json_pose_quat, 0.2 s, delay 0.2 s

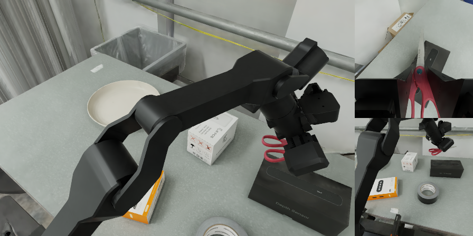R 530 -270 181, 36 -51 -78, -84 -54 -3, 21. Camera 110 -232 581, 60 40 -70, 56 -83 0
{"arm": {"position": [0.530, -0.270, 0.181], "rotation": [0.144, 0.827, -0.456, 0.295], "gripper": 0.021}}

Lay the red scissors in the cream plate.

{"arm": {"position": [0.530, -0.268, 0.189], "rotation": [0.142, 0.827, -0.457, 0.297], "gripper": 0.000}}
